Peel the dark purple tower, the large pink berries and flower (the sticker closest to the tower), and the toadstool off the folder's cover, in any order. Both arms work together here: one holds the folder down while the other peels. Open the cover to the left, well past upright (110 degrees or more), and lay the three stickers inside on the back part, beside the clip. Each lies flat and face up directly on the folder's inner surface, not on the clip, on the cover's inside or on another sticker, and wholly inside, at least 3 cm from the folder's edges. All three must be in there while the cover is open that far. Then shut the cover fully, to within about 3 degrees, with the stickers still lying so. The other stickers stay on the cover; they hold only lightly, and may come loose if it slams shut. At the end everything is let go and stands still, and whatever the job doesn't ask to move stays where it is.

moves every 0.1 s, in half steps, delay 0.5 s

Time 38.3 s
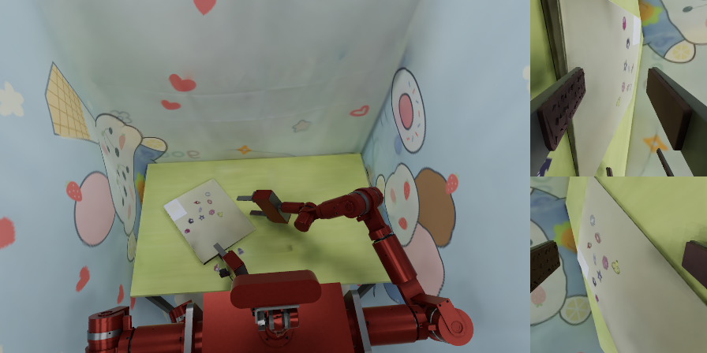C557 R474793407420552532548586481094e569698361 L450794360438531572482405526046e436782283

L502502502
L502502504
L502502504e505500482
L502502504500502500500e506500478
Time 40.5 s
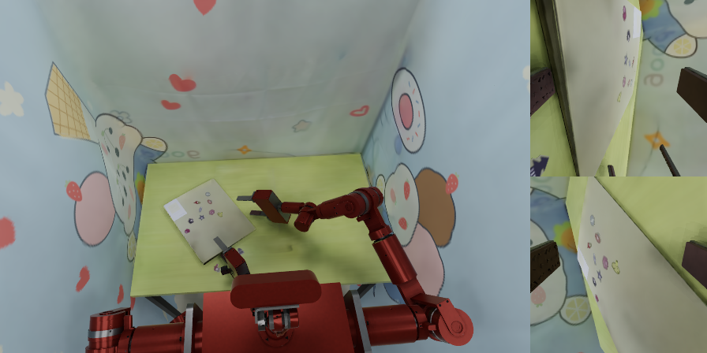C557 R474793407420552532548586481094e569698361 L452795363440531574484405526094e439781277

L511498515500504500500
L515498513
L511500509502502500500
L511500509502504500500
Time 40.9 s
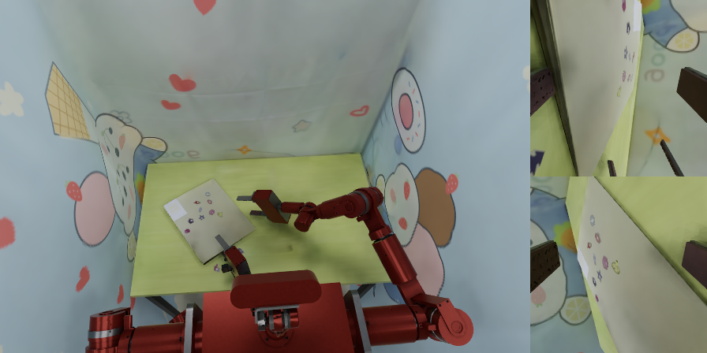C557 R474793407420552532548586481094e569698361 L453795365442531575484405526093e439781278

L511500509
L509498509
L509500509500502498500
L504498502504500494500
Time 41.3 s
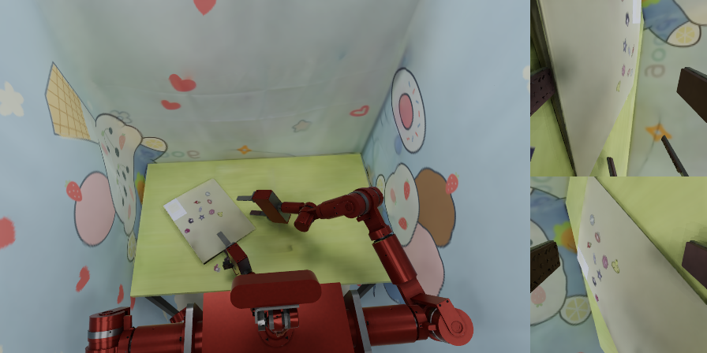C557 R474793407420552532548586481094e569698361 L454795368443531576485405527093e440781280

L496496498507496489500
L492492495509494485500
L492486495514492481500
L491482493516492481500
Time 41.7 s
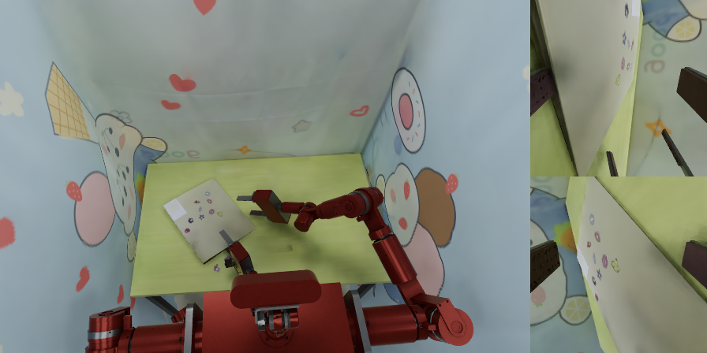C557 R474793407420552532548586481094e569698361 L457795370445530577485405527093e440780280

L491480493516492479500
L494488496509496489500
L498496500
hold
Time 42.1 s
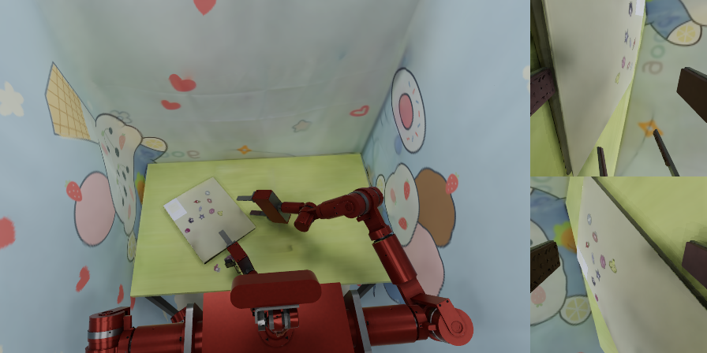C557 R474793407420552532548586481094e569698361 L457793369445531578473406519093e440781280

hold
hold
R492502495e492502497
R475506482e486508495
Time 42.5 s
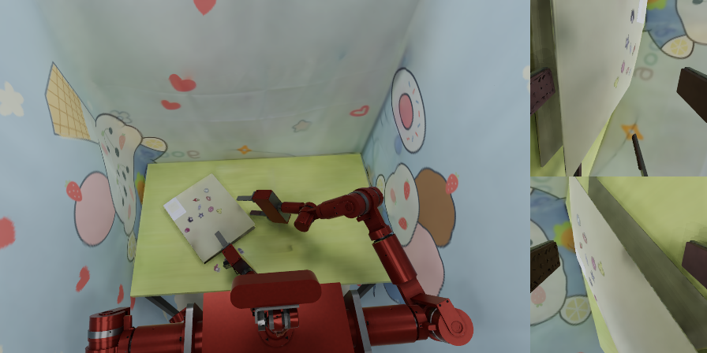C557 R474793407420552532548586481094e569699361 L455791368445531578464407512093e439781279

R462508469e484512495
R468508471e488512497
R485504487e494506498
hold
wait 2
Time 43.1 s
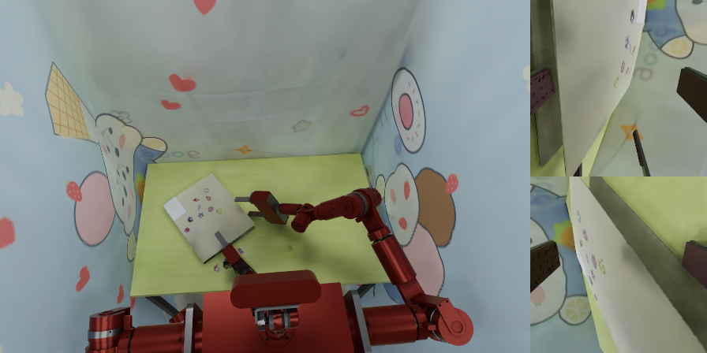C557 R471794405420551532548586481094e568699361 L455791368445531578464407512093e439781279

hold
R500488498 L504500494
R500476498502498504500 L509500489
R502476500e521494508 L509500489
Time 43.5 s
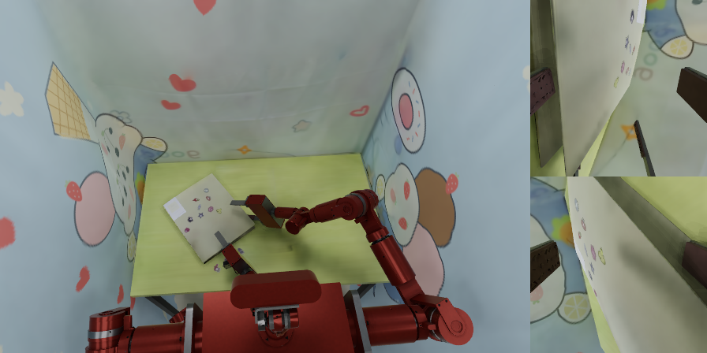C557 R468794402420551532548586481094e567700361 L455791368445531578464407512093e439781279

R502476500502498504500 L507500487500500500460
R500474498 L503500484500500500460
R500470498500498504500 L504500482500500500468
R498470498502498504500 L505500482500500500486
R498476498 L503500484500500500493
R498476496502498504500e518494505 L503498488
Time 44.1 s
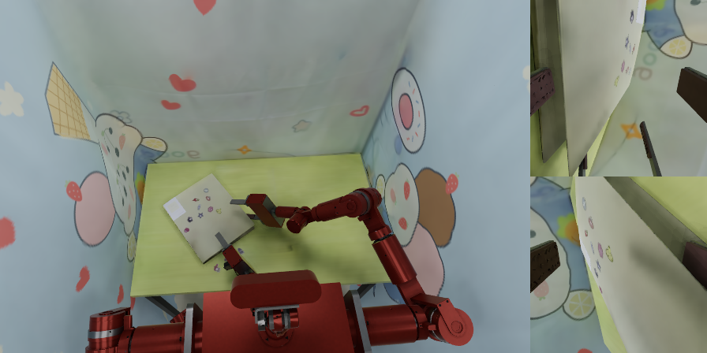C557 R468790401419549531546587482094e569699362 L456790366445530578465407511078e440781278

R496472496502496504500e525498508 L503496488
R496472496500498504500 L503494488502500502500
R496472496500498504500 L503494488504500502500
R495472494502498504500 L503494490e508498479
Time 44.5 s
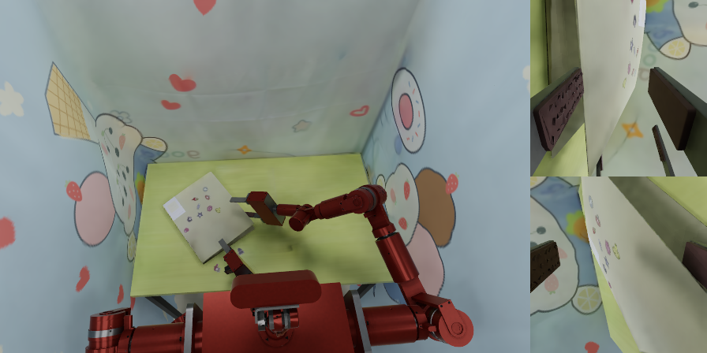C557 R468785401417548530544588483094e572696362 L457791363445530578465407511048e440781276

R496470496502498504500 L503496490502500502500e510496475
R498480498 L503498492
R494482499502498504500
R488478497
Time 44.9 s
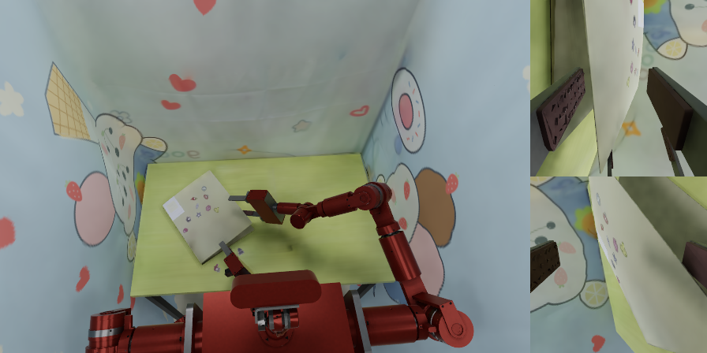C557 R467779400415545529542590484094e575694363 L458789360445528578466407510046e441781274

R486474499502498504500
R486474499502498504500
R488474499502498504500
R488474499502498504500 Le507498487
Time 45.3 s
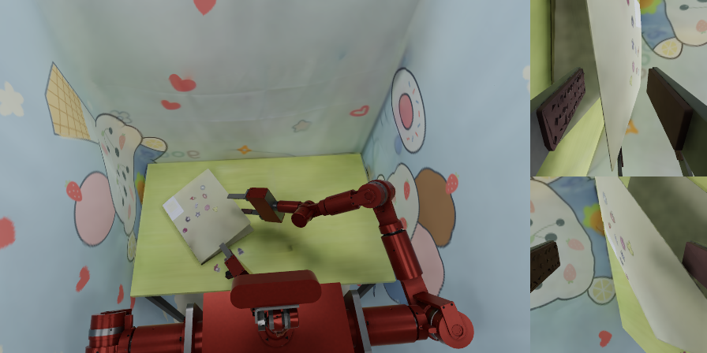C557 R466774399414542528540591486094e577692363 L458788359444527579467406509046e442781271

R488476499502498504500 Le507496487
R486478499500498504500
R482478498500498504500
R482478498502498504500
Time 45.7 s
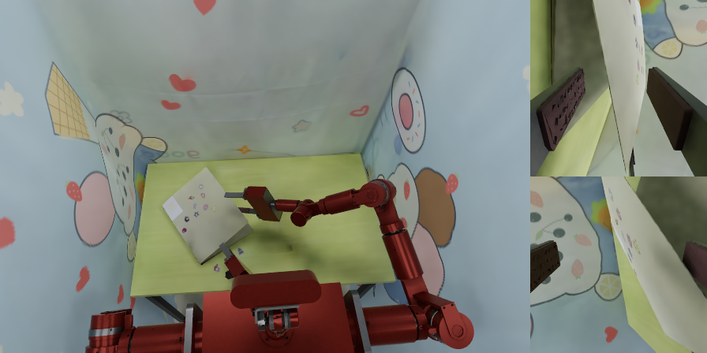C557 R463770398412540527537592487094e577691363 L458788359444527579467406509046e442781270

R482478498502496504500
R480478498
R480476498502498504500
R482480496
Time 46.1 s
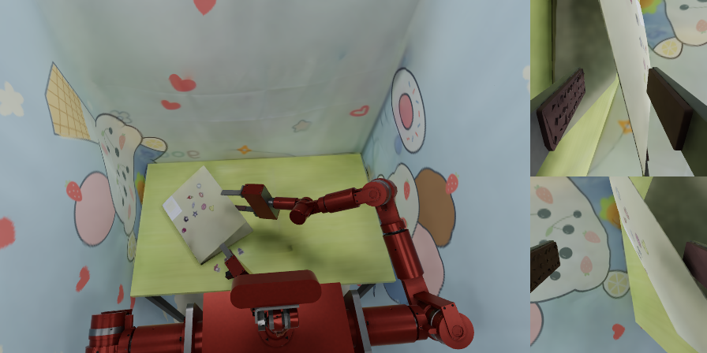C557 R460765398411537526535593488094e578691363 L458788359445527579467406509046e442781269

R482480498502498504500
R480482496502498504500
R478480496502498504500
R478480496502498504500
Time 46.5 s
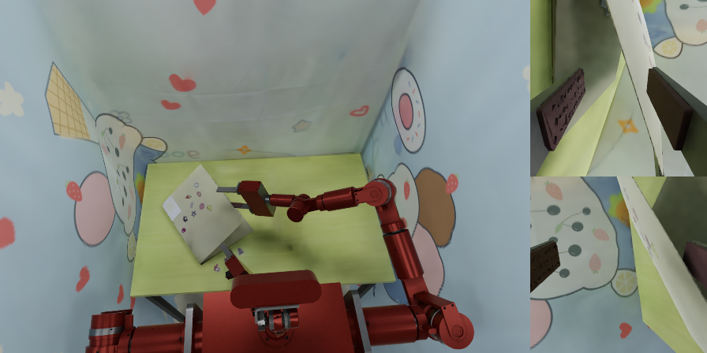C557 R456760397409534524533594490094e577691363 L458788359445527579467406509046e442781269

R478480496502498504500
R478482496502496504500
R482486496
R482488496500498504500e486500495
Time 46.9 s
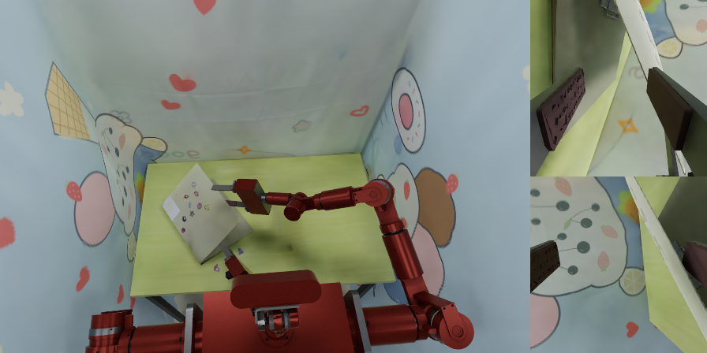C557 R452755397408531524530595492094e576691363 L458788359445527579467406509046e442781269

R480484496
R478484494502498504500
R476484494502498504500e492512499
R476486494502498504500
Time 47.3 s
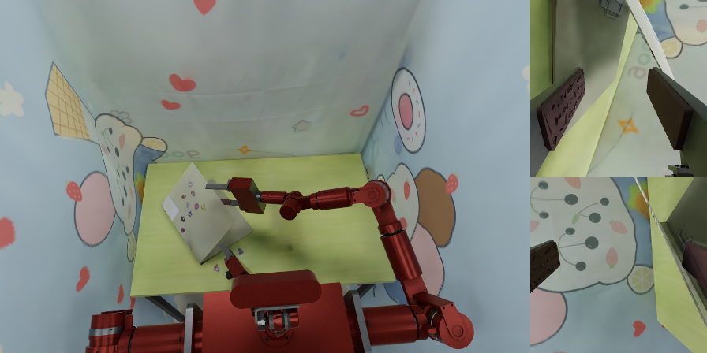C557 R448752396407528522528596493094e574692363 L458788359445527579467406509046e442781269

R476484496502498504500
R484490497 Le505498490
R484490495502498502500 Le505498490
R478488494502496504500
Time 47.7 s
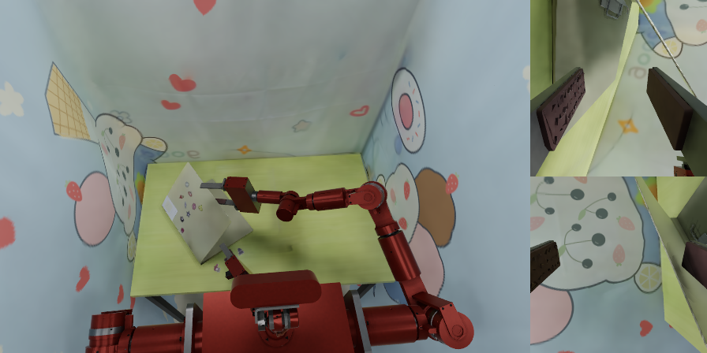C557 R443748396406525521525597494094e571693362 L458788359445527579467406509046e442780269

R476488494
R478490494500498504500e477498490
R478488494e477496490
R481490492506498502500
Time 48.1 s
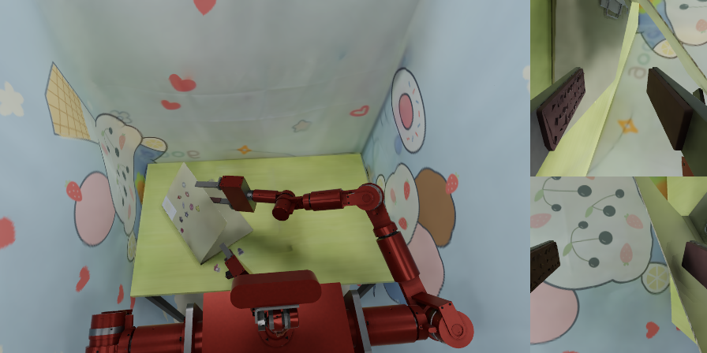C557 R440746395405523520523597495094e570695362 L458788359445527579467406509046e443780268

R486492497
R488496497500498502500
R486494497
R488496497500498502500e481492490
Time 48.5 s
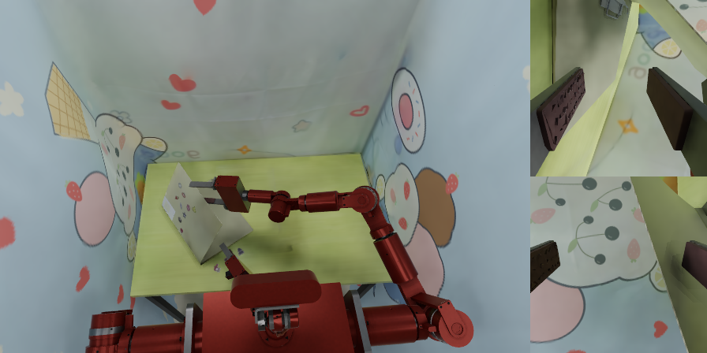C557 R434744393404521518520598495094e567698361 L458788359445527579467406509046e443780268

R488494497e479488488
R489494493504498502500
R490494497
R490498497
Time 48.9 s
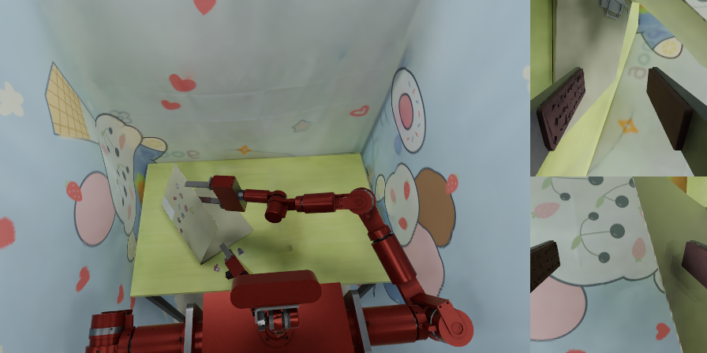C557 R432742393403519518518598497094e565699360 L458788359445527579467406509046e443780268

R492496497502498502500
R492498497
R494500498e496506498
R496498500
